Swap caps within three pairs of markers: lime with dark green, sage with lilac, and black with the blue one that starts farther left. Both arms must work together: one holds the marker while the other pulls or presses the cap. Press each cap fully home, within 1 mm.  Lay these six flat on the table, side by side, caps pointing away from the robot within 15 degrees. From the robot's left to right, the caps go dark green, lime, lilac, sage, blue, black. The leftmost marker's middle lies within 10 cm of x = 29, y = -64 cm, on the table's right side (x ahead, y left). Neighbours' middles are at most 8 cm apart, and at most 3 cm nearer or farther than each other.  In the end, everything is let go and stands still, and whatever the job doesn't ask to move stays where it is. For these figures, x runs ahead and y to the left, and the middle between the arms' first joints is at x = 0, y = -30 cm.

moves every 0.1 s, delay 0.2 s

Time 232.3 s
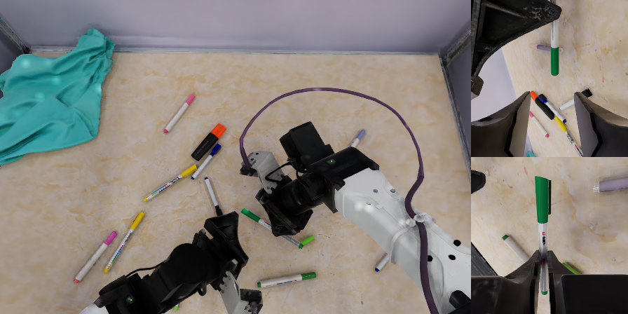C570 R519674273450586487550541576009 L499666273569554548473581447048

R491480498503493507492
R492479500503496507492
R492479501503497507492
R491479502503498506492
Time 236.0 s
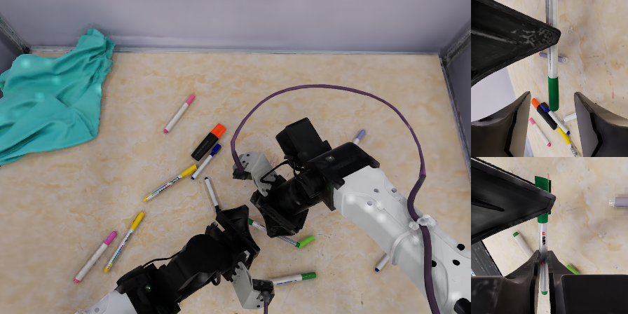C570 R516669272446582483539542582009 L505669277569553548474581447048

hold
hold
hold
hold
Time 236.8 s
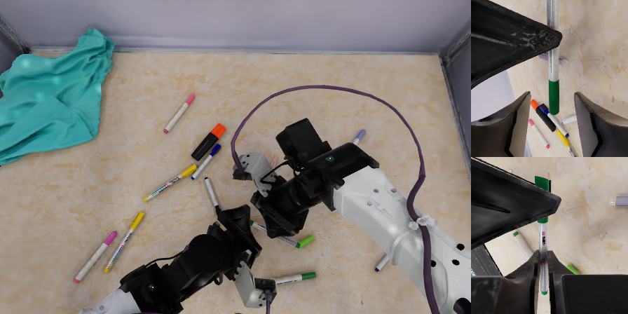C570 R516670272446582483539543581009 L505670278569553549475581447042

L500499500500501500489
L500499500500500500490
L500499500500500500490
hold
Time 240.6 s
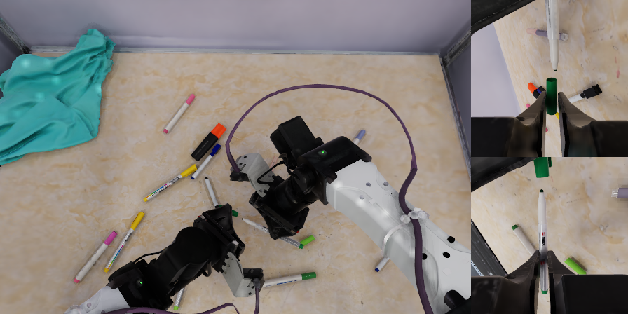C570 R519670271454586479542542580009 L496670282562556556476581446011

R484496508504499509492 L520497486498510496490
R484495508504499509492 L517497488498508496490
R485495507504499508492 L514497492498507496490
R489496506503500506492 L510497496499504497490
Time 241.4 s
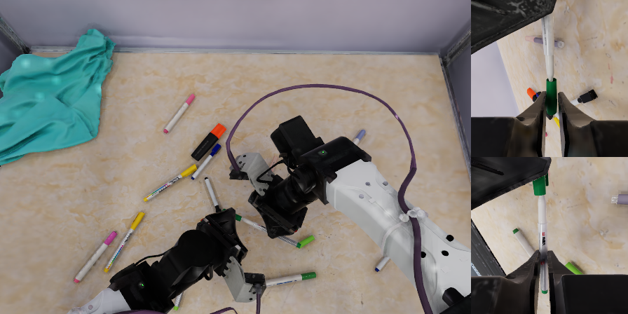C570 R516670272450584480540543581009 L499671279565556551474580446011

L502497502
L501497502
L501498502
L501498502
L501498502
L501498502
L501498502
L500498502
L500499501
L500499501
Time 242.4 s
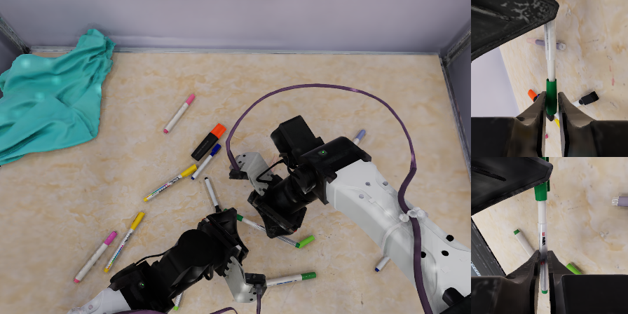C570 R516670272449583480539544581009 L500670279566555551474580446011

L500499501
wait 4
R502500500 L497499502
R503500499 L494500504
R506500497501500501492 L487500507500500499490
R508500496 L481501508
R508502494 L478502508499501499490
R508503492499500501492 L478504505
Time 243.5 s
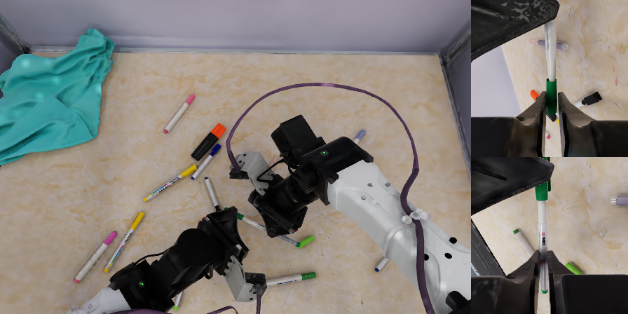C570 R516669272449584481540542582009 L500669281567554551475581448011

R513503495499501501492 L480507499494502502490
R519502499501503500492 L480511497491501504490
R530500506503506499492 L474511500485498506490
R539499509504508498492 L470509504482496508490
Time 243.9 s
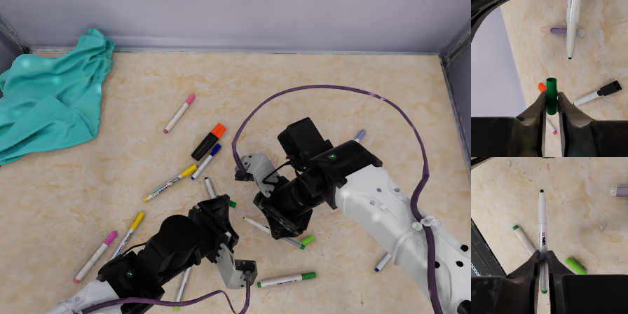C570 R519669271449584482541542581009 L496666286568551553478583449011

R540500510505507498492 L470506506481495507490
R542502510505507497492 L468509504479495508490
R543504509504507496492 L467516500476495508490
R544505509504508496492 L465519498474495509490
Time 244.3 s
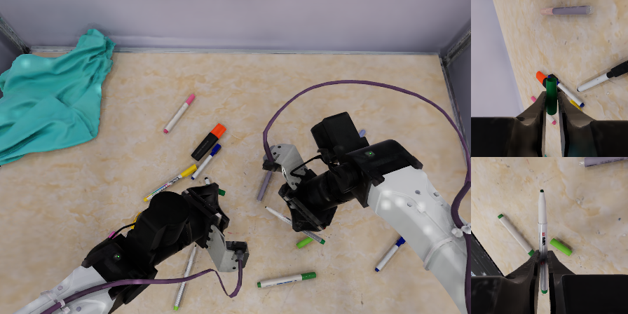C570 R530667276449585492550537578009 L490663291563557552478578442011

R533506505503505497492 L472521493477496507490
R533505505503505496492 L472527491475496507490
R534504507503505496492 L471532490473496508490
R541504509504507496492 L467531495471494508490
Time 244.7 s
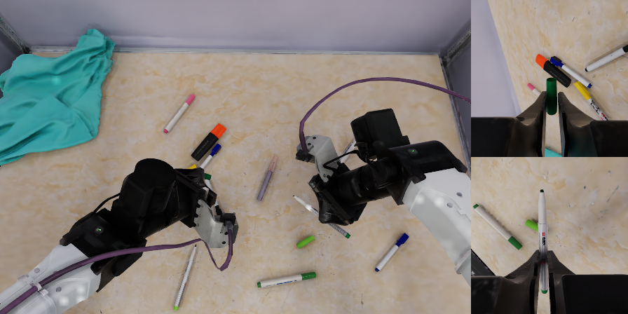C570 R543666280451587502559531574009 L483659297558564550479571433011

R534505506503506497492 L472526492475495506490
R534504506503505496492 L472525489475495505490
R534504507503505496492 L472526487473495505490
R540503510503507495492 L469525492471494505490
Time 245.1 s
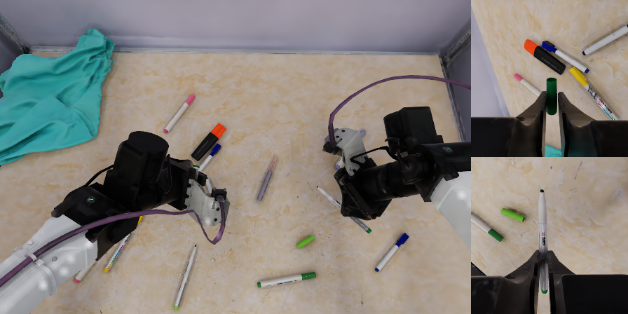C570 R554665283455589510567526570009 L477661302553573544480561423011

R534503508503506496492 L473524490475495504490
R534501510503505496492 L472526487473494504490
R534500513504505496492 L471527485471494504490
R537498515505506496492 L470525489470494503490
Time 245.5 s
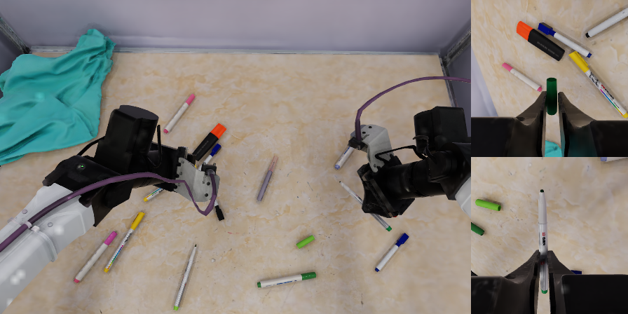C570 R565666285460590515573522564009 L471662307548579537484550415011

R536498516505506496492 L464529493467492503490
R530499515504504496492 L460534490464491502490
R518501513503501497492 L469532483468494502490
R510503510 L471538479468494501490
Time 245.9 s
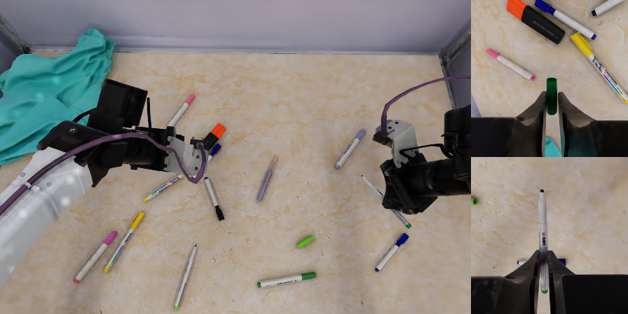C570 R574665287464591520579517559009 L464663312544585529488538408011

R505506508 L473541476468495500490
R503506507 L480534478473496499490
R503506507 L482538476476496499490
R503506507 L486539471479497499490
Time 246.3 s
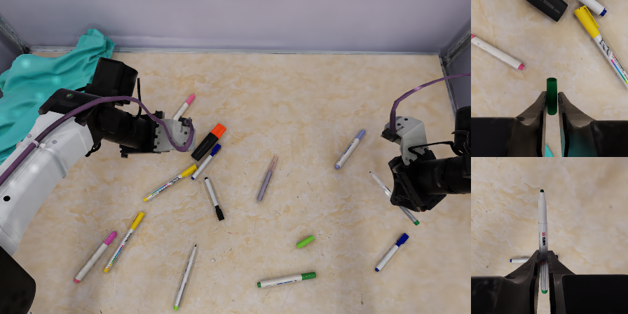C570 R578664289467592523580514558009 L455671318541590515496518402011

R502505506 L494535473483499498490
R502503505 L496536474485499497490
R501500504 L496532475487499497490
R500499502 L495530474487499497490
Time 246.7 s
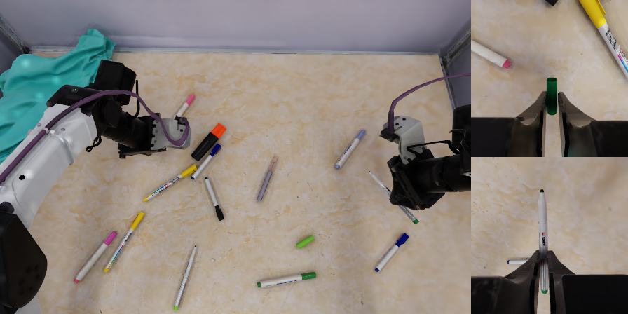C570 R578665289467592522579514559009 L452679318540591508498510401011

L495526473487500498490
L495523473487500498490
L495520472486500498490
L495519471486499498490
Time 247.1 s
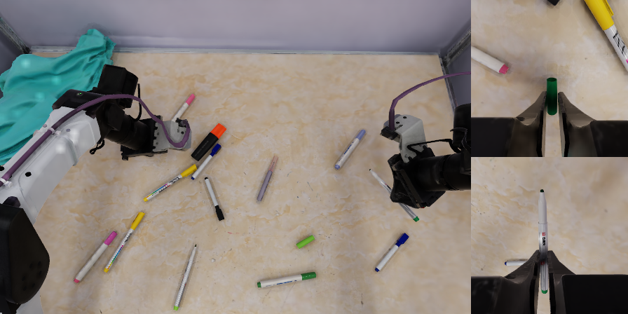C570 R579665290467592523579513559009 L452682319540591509498511401011

L495518471486499498518
L495517471486499498518
L495513473487499499516
L497507479489499499500
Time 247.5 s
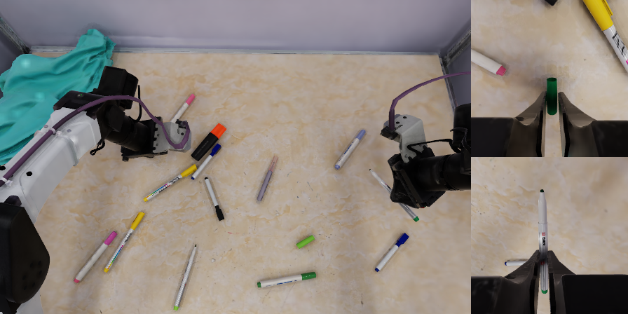C570 R579665290467592523579513559009 L452684318541591508498509400019

L499495485493500500500
L500487490495500500500
L504473491497499500500
L508460493
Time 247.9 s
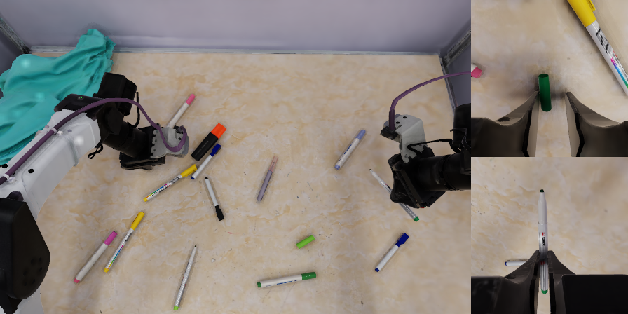C570 R579665290467592523579513559009 L451686313541591501499501400027

L520454490500497499506
L530451485500495499506
L536452482501494499505
L542455480502493499500
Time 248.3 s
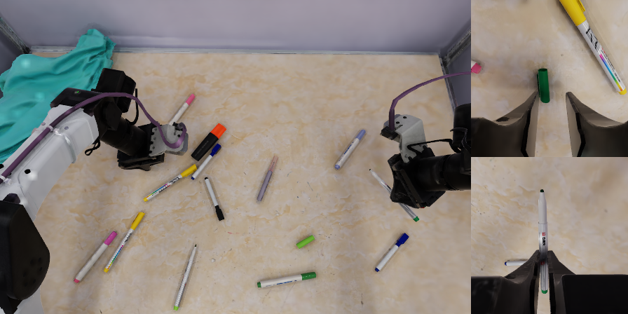C570 R579665290467592523579513559009 L452682312541591498501498400031

L542460480502491500500
L542466479502489500500
L530475482501490501500
L529480483502490502500
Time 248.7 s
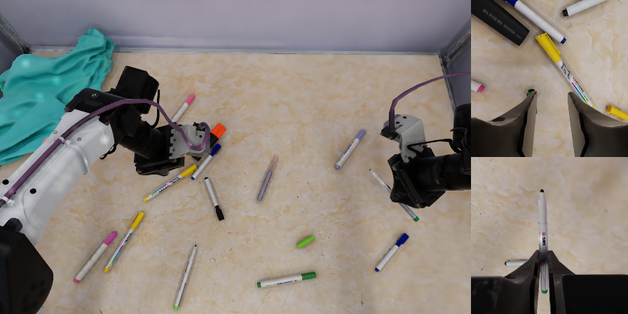C570 R579665290467592523579513559009 L465674307543590499504497400033

L530482485503489502500
L535481484503488502500
L530480487504490502500
L532480488505490501500
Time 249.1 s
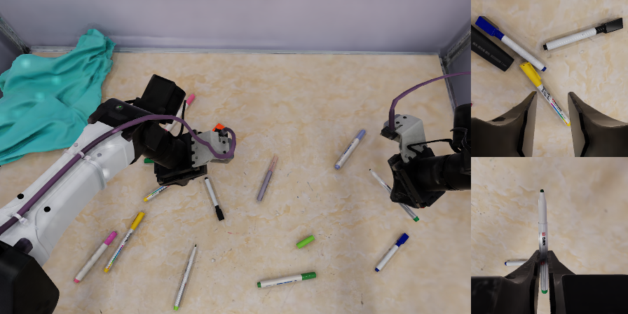C570 R579665290467592523579513559009 L474672301542591499509495401033

L532481488505488501500
L537481486506487501500
L530481489506489501500
L532481488506489501500
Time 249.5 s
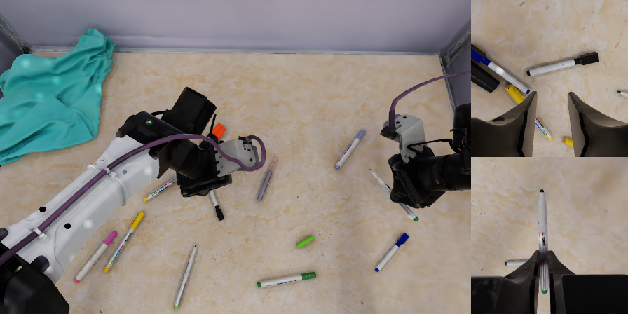C570 R579665290467592523579513559009 L486672295541591501516494402033

L532482489506488501500
L537482489506487500500
L532482492506489500500
L536482493506489499500
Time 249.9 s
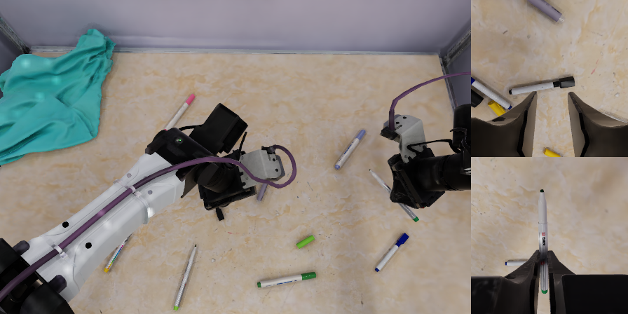C570 R579665290467592523579514559009 L496672289539592504523494403033

L538485495506488499500
L543489493506487500500
L536494494505489500500
L536498492505489501500
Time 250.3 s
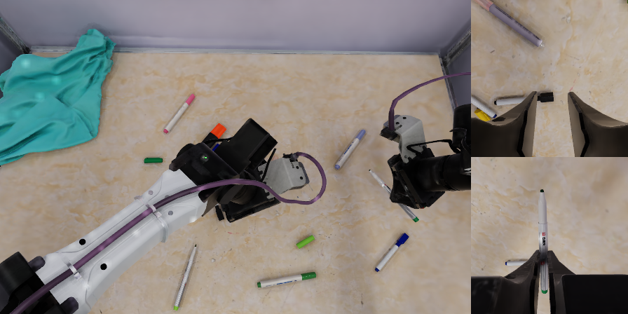C570 R579665290467592523579514559009 L507669285539592507529495404033

L536498493505488500500
L542497493506487500500
L535495495505489499500
L534497493505490499500
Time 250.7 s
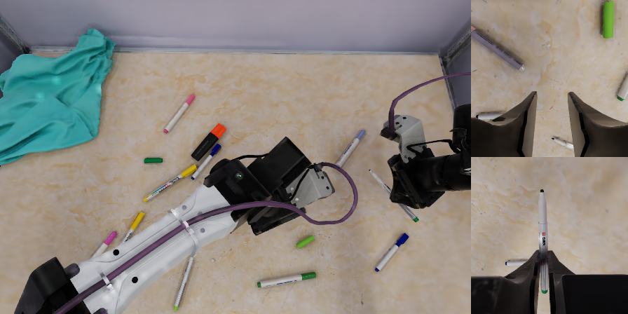C570 R579665290467592523579514559009 L517671280537592510535496406033

L528498495505490500500
L528498497505490500500
L525498497505491500500
L521498496505492500500
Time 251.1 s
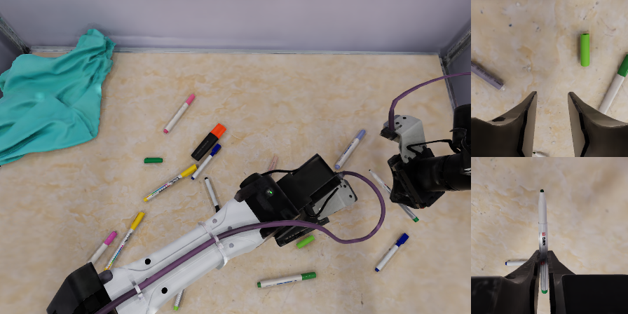C570 R579665290467592523579514559009 L527674276537592512540496409033

L515496498505493500500
L513494500505494500500
L512493502505494500500
L512493501505495500500
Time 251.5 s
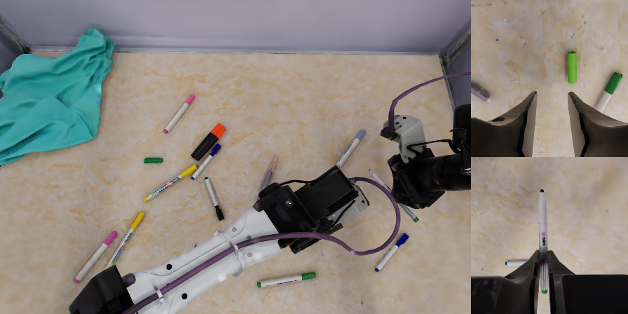C570 R579665290467592523579514559009 L532676273536592514544496410033

L512495499504495500500
L511496498504495500500
L510495499504495500500
L508493501505496500500
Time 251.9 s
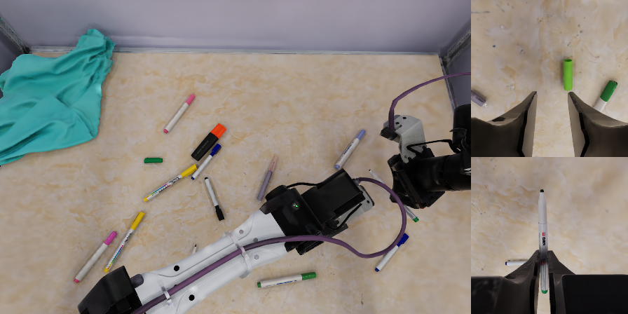C570 R579665290467592523579514559009 L535677273536592515546496411033

L507491503505497500500
L505490503505497500500
L505490503505497500500
L504492503505497500500
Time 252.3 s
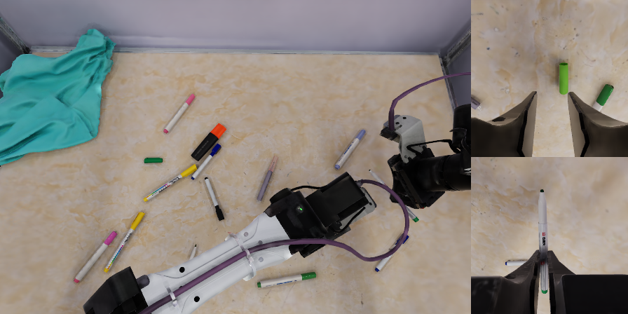C570 R579665290467592523579514559009 L536678272536592515547496412033

L504492503505497500500
L504492502504498500500
L503493502503498500500
L501496502
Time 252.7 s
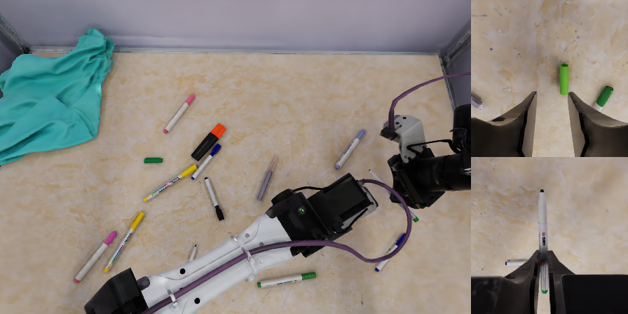C570 R579665290467592523579514559009 L537677272535592517548498412033

hold
L498502500
L498502499
L499502499
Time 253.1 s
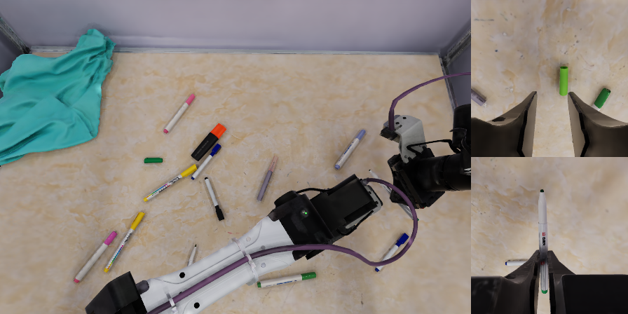C570 R579665290467592523579514559009 L538675273535591520550500413033

L499502499
L499502499
L499502499
L499502499
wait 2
L500505497
L500509495
L501516491
L505518489
L508511491501500497500
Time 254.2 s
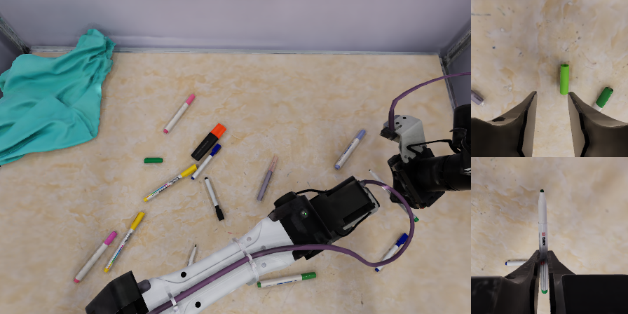C570 R579665290467592523579514559009 L536677272533592519550500413033

L510505495502499495500
L511502500503499495500
L508503501503499495500
L508500502503499496500
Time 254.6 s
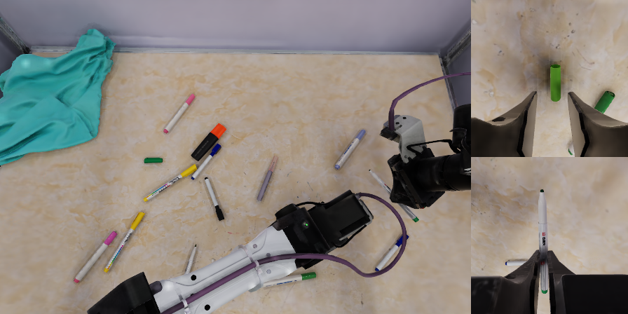C570 R579665290467592523579514559009 L536685268531593517549500413033

L507500501503499496500
L507500502503499496500
L505503501502500497500
L504503501
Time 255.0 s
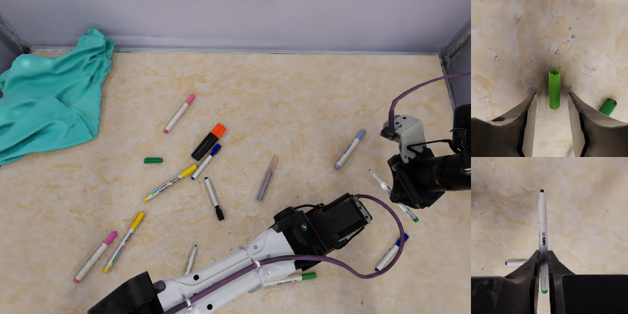C570 R578665290467592523579514559009 L537687268533593518550499413033

L503505500
L502507499
L501507499
L501507499
